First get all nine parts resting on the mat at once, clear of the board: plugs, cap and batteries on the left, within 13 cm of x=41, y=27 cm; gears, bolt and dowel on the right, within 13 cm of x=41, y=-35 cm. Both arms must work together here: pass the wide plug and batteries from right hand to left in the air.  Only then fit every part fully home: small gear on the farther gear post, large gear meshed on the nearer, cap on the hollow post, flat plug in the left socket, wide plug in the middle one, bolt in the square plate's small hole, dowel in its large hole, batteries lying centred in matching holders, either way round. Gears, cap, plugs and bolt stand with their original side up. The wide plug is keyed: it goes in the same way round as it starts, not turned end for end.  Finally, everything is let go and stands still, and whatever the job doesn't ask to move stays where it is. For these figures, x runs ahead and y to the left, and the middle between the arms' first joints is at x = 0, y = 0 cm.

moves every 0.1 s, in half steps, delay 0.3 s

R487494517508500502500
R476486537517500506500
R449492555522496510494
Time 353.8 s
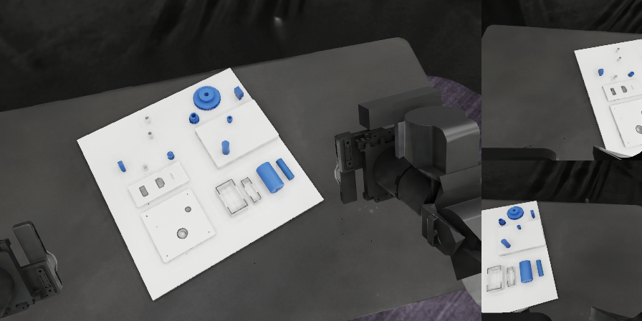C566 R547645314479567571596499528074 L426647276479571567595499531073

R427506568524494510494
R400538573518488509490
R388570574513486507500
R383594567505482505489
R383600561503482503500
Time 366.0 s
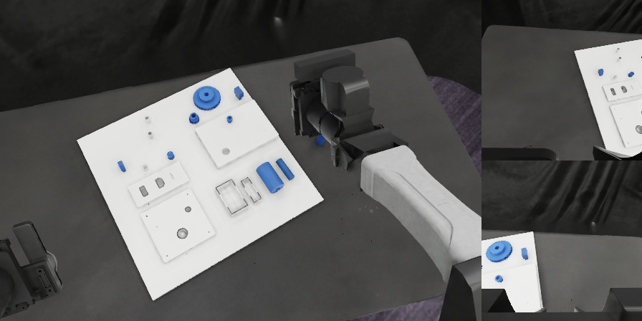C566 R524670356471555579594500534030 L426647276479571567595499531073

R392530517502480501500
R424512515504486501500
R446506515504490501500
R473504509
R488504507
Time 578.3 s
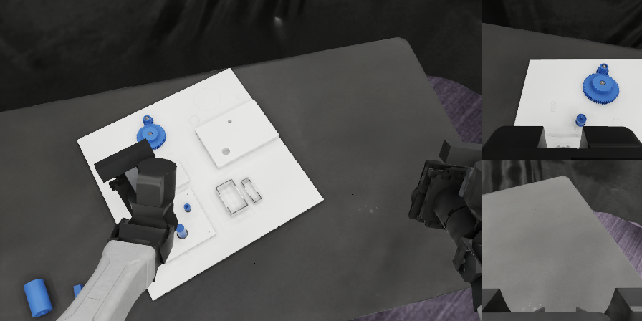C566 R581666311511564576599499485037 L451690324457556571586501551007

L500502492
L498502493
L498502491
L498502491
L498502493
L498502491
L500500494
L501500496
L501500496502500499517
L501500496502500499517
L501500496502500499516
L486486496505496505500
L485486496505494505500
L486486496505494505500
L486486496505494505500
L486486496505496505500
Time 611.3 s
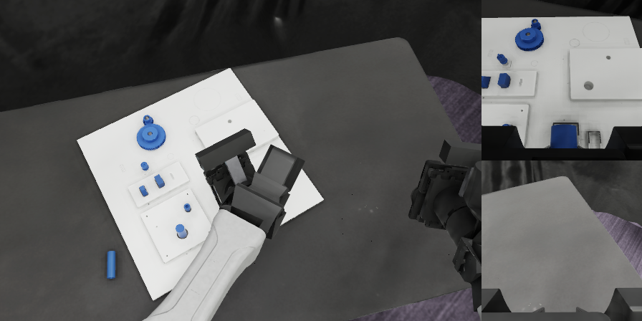C566 R581666310511564576599499485037 L496685318464572560586501551029

L498530506
L499532504504500501490
L499534502505500503490
L498532501507500506490
L498522506509498506490
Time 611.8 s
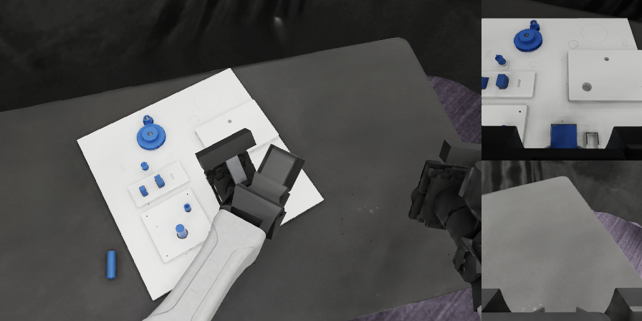C566 R581666310511564576599499485037 L497685319464571561586499551029

L500516506511498507504
L503514505513500507500
L501518502511500507490
L499514502509500504490
L499506504507500504490
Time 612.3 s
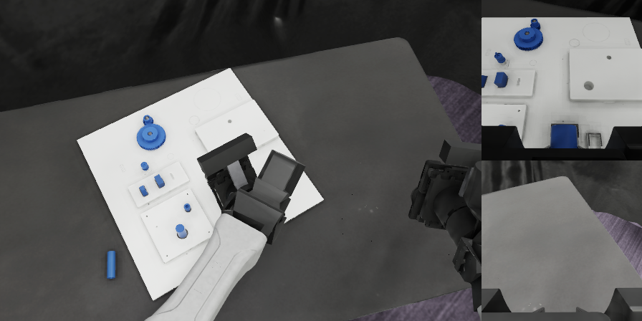C566 R581666310511564576599499485037 L497688319462568562586500552029

L499504504506500502504
L499504504506500502500
L499504504506500502490
hold
hold
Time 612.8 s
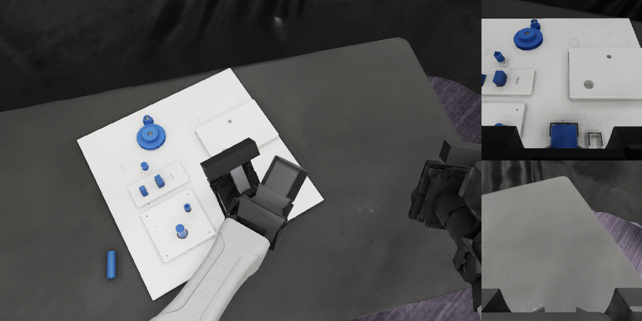C566 R581666310511564576599499485037 L497689319461567564585500552029

L499498502502500501504
L500498500501500498490
L500498500501500498493
L500498500501500498493
L500498500501500498519
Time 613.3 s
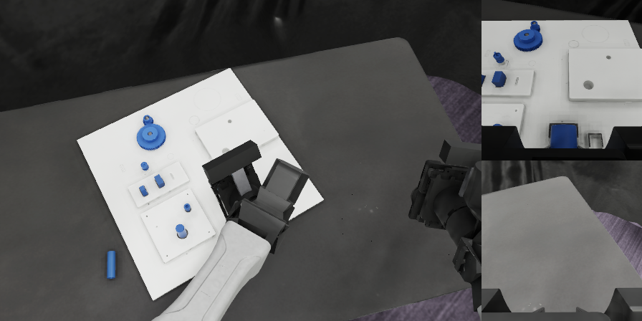C566 R581666310511564576599499485037 L497690319460565565586501552029

L500498500501500498519
L498498499498500499515
L499498496
L499482498
L501470496
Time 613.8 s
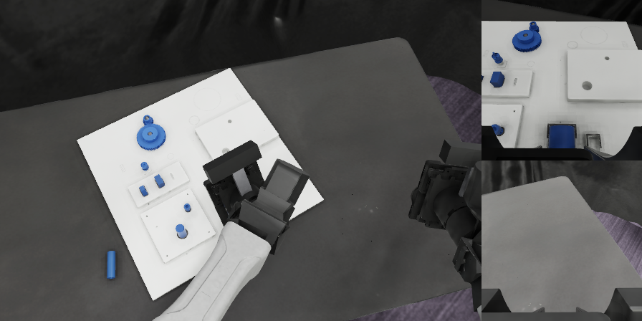C566 R581666310511564576599499485037 L497690319461564566586500552049

L499450498
L501432498
L502416501500502500500
L501412496498506499500
L501398502504516499500
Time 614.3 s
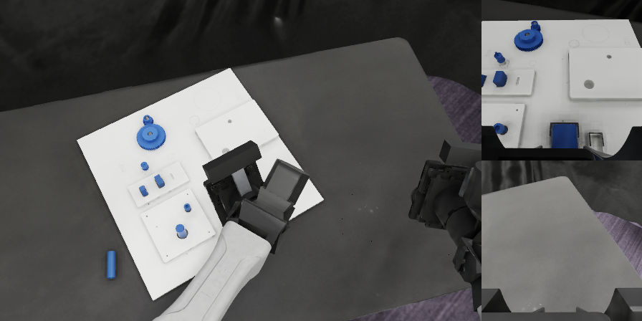C566 R581666310511564576599499485037 L497687319460565565586501552049

L501388511509526496500
L474398497517540496494
L441414487526548496494
L402456454518550503494
L392478445513550507500
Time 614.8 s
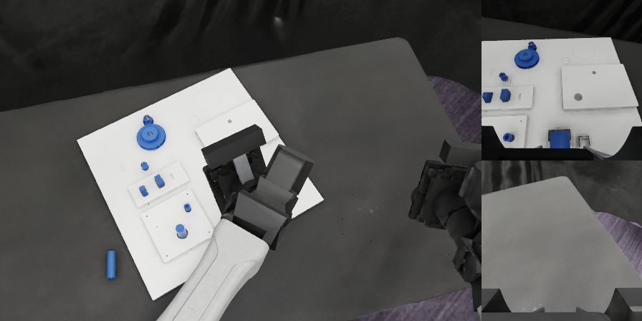C566 R581666310511564576599499485037 L497672319468563571590497543045

L397492436508554508493
L404502425504556507500
L405498428507556506494
L407494430509556504500
L398492447517540505495
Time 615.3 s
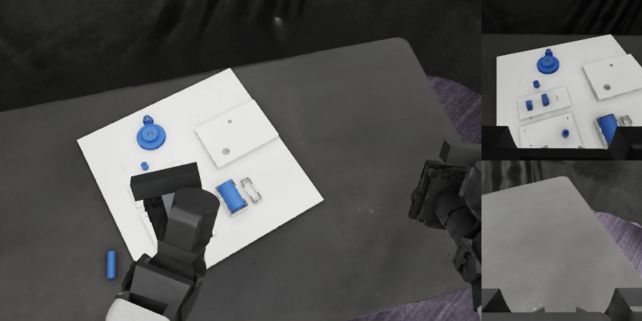C566 R581666310511564576599499485037 L468672299487562577599500517034

L393494460526526505500
L414524480522506504500
L437552494514492502500
L472574489496492499500
L490590475482494497500
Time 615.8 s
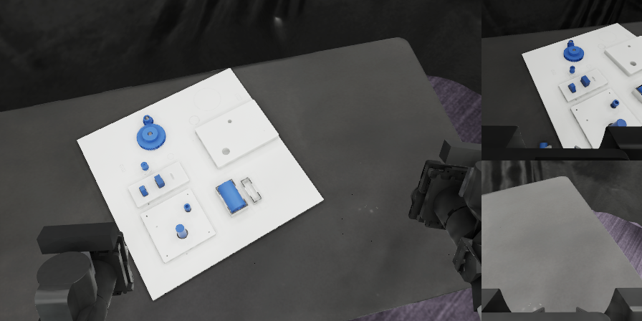C566 R581666310511564576599499485037 L444674286493556582600500508027

L495568480482494497500
L495544488488496497500
L496520501494496498500
L495514503
L496516501
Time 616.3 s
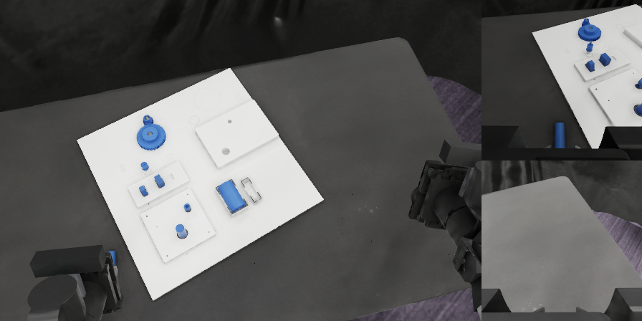C566 R581666310511564576599499485037 L442685282492561579599500510027

L496516501
L496512501
L496506501
L495500503
L495498503
